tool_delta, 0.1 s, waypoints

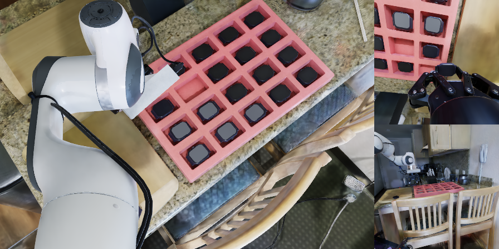R -137 775 355, 0 100 -1, -72 -1 -69, 61. Camera 848, 0 94 35, 100 0 0

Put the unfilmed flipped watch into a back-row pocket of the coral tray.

R484466499501499508489
